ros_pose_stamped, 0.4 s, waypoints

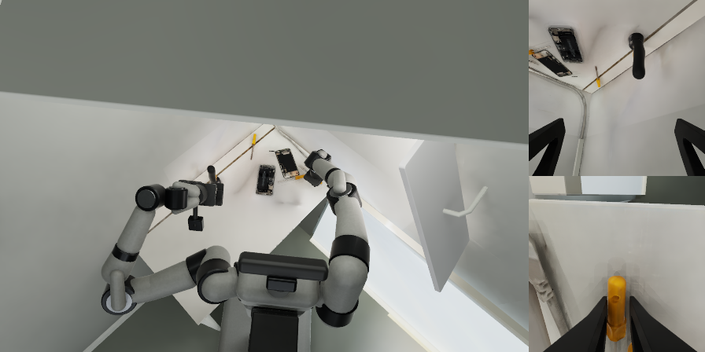R 518 -150 16, 17 -16 -97, -77 59 -23, 17. L 274 247 319, 54 -4 -84, 1 100 -4, 89. Camera -149 34 1245, 47 3 -88, 10 -99 2
right_pose: {position: {x: 0.5177, y: -0.1505, z: 0.0165}, orientation: {x: -0.439, y: 0.891, z: -0.110, w: 0.042}}
right_gripper: {position: 0.0174}
left_pose: {position: {x: 0.2744, y: 0.2470, z: 0.3193}, orientation: {x: -0.003, y: 0.959, z: -0.022, w: 0.283}}
left_gripper: {position: 0.0890}

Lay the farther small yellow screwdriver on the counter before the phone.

right_pose: {position: {x: 0.5179, y: -0.1510, z: 0.0186}, orientation: {x: -0.438, y: 0.891, z: -0.107, w: 0.045}}
right_gripper: {position: 0.0000}
